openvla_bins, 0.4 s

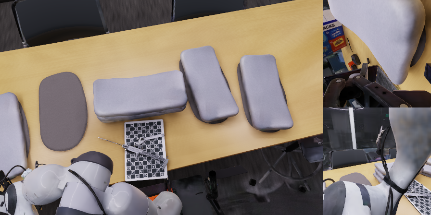R -697 317 1164, -67 -31 68, 15 83 53, 87. Camera 1299, 2 -42 -91

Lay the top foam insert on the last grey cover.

128 127 127 128 128 128 255
